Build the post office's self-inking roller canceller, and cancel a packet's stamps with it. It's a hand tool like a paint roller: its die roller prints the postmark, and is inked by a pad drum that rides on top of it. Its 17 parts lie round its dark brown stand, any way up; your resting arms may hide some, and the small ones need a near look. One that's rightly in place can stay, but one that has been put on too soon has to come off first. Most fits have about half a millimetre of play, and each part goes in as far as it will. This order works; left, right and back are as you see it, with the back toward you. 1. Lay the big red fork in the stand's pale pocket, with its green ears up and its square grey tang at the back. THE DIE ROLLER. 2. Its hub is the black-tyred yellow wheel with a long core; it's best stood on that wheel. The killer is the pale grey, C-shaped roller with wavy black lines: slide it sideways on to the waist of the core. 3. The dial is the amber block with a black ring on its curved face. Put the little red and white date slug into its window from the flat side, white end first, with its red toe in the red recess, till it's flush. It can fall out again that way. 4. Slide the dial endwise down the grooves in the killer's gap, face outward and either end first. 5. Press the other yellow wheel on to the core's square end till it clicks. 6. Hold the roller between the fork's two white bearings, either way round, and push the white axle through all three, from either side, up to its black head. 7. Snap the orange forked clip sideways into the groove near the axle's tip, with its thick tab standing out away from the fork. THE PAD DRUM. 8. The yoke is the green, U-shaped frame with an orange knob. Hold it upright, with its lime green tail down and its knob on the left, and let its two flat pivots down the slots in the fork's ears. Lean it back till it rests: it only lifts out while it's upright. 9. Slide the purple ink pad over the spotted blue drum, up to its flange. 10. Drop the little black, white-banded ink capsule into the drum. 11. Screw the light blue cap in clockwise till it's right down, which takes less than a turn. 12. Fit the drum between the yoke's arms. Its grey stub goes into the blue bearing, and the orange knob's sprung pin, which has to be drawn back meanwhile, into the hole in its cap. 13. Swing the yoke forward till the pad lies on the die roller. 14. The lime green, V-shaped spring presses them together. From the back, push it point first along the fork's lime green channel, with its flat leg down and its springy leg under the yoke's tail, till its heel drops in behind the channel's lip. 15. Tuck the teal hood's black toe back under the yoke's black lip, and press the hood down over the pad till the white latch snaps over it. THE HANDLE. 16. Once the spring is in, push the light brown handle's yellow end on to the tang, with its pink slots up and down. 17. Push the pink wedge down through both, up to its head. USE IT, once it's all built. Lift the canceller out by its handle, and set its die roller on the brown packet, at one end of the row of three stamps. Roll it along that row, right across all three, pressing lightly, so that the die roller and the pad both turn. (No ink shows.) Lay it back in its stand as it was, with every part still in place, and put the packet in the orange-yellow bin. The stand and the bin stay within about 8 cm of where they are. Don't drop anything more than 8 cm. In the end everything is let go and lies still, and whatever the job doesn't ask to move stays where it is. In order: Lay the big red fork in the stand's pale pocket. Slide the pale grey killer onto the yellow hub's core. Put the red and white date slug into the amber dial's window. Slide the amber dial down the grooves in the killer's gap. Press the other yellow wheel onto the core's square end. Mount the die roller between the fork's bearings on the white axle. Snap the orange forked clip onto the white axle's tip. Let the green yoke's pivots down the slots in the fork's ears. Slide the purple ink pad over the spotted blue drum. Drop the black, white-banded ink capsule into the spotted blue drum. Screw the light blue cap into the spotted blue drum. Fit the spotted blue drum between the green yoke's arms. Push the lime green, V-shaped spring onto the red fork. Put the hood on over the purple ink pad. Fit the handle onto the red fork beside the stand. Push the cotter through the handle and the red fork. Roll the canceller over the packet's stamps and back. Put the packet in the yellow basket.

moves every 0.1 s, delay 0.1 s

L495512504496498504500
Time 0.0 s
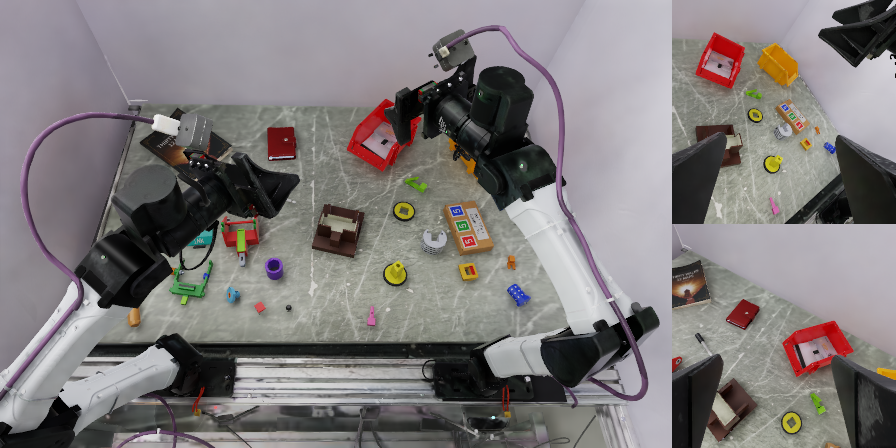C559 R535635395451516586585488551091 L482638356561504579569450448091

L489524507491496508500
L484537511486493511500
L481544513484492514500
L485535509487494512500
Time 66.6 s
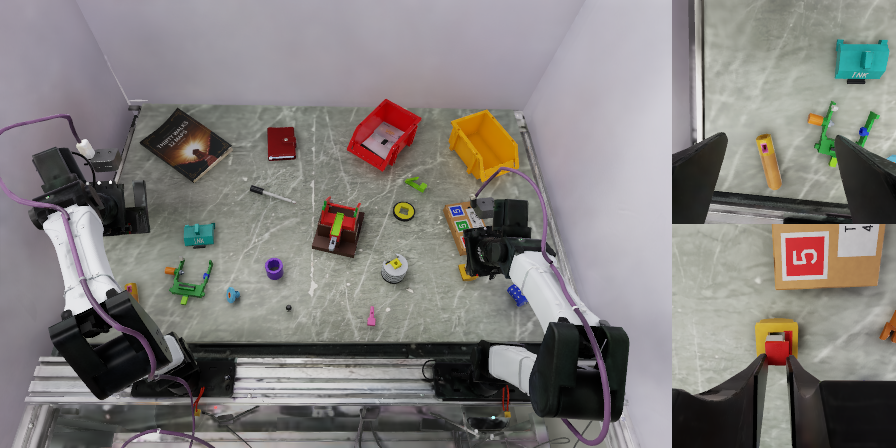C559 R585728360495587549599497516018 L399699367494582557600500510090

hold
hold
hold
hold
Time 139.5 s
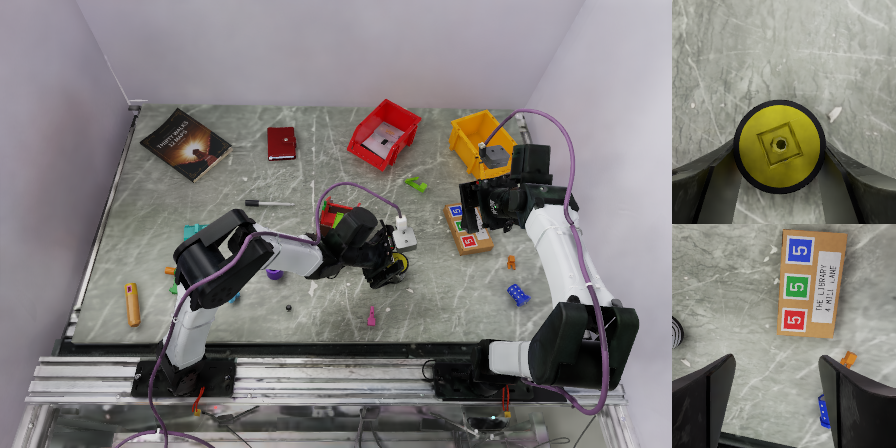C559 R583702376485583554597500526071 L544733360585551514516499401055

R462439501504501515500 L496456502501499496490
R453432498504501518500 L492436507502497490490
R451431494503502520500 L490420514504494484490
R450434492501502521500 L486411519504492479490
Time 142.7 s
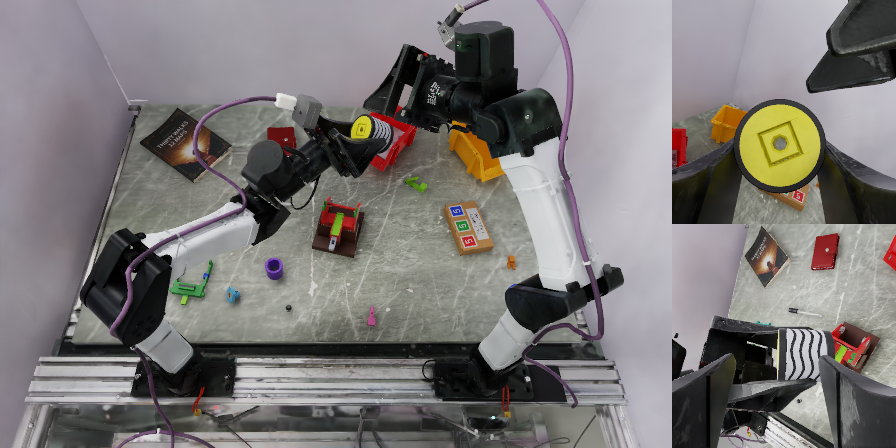C559 R524633387445546570579556525071 L524647387578467554545470416055

R502497497 L487473500506496494490
R501498498 L488474500506496494490
L491479499505497495490
L495488499503499497490
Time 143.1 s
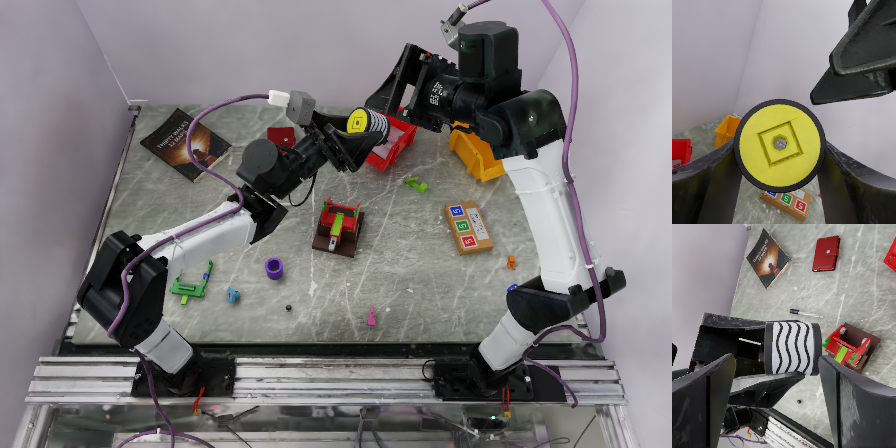C559 R524631386445545571579556526071 L521641387574461554546471416055

hold
L501506502
L502509502
L503508501
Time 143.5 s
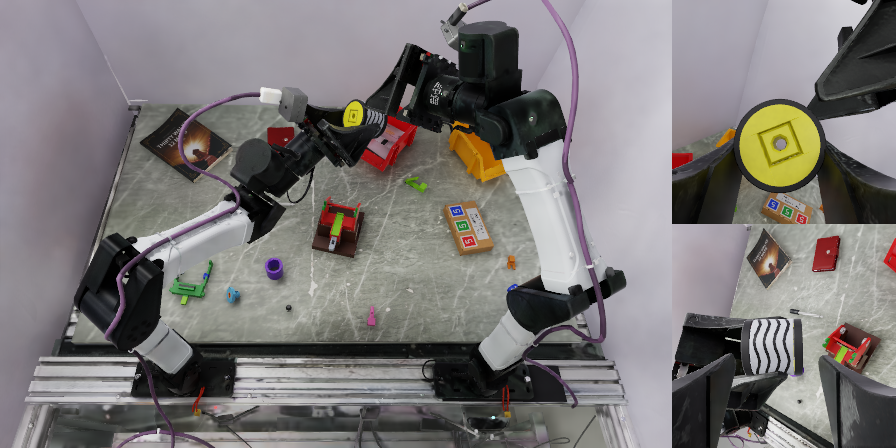C559 R524631386445545571579556526071 L520638387573458554546472416055

L503508501
L503508501
L503508501
L502508501
L502508501
L502508502
R497500501 L502507502
R495499502500500498500 L502507502
R493499503 L502506501
R494502503 L501505501
R497507503 L501505501
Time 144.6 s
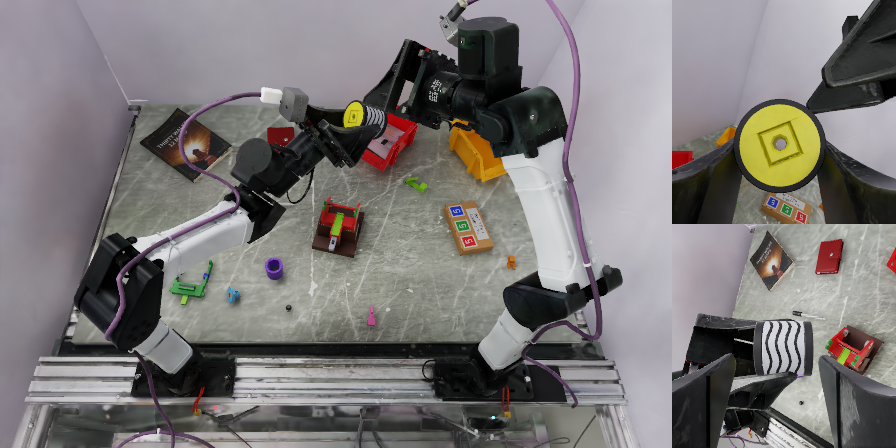C559 R522629386444544571578556527071 L520639387573459554546472416055

R500507503 L501504501
R500504503 L501504501
R499504503 L501504501
R499504503 L501503500
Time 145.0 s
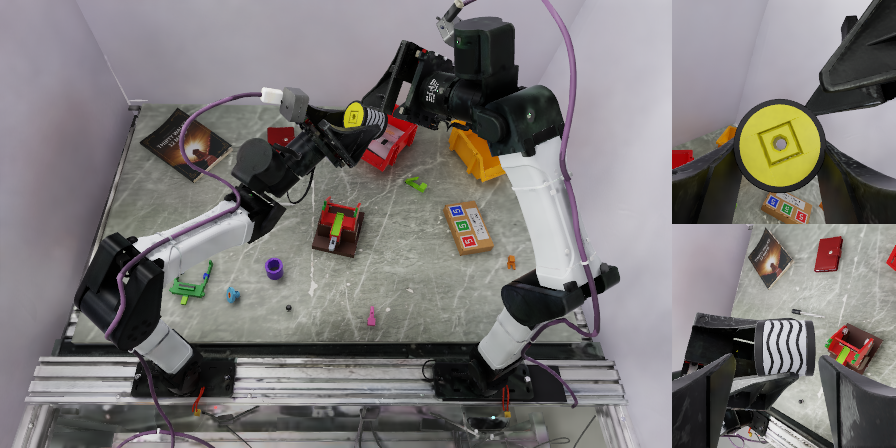C559 R523630386445545571579556526071 L520639387573459555547471416055

R499504503 L500502500
R499503502
R500502501
hold
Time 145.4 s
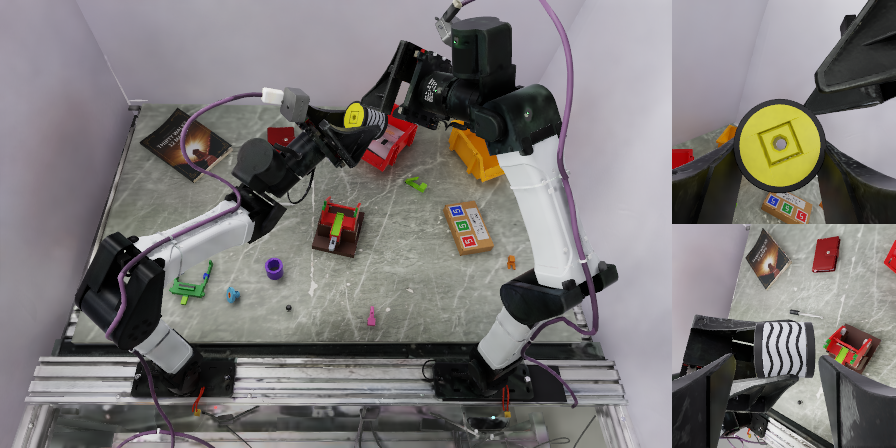C559 R522631387446546571580555525071 L520639387573459555547471416055

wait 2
R497503502
R495505504
R493507505
R493508506
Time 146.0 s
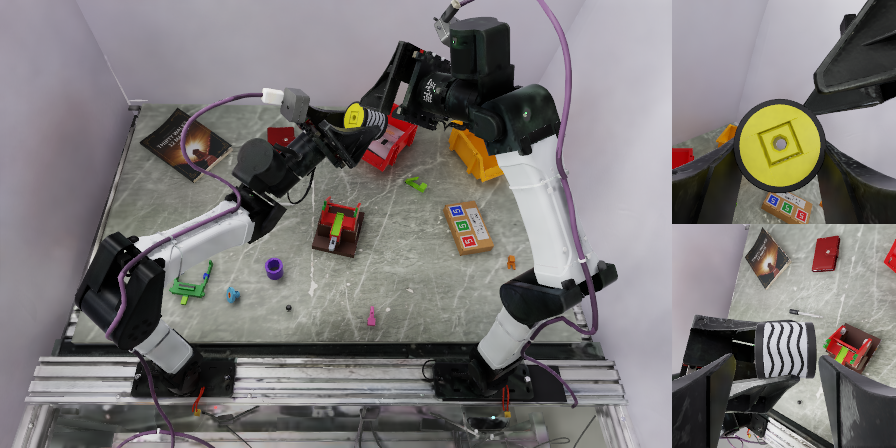C559 R522632387446546570580555525071 L520640387573460555547471416055

R493507508
R493505509
R492504510
R492506510
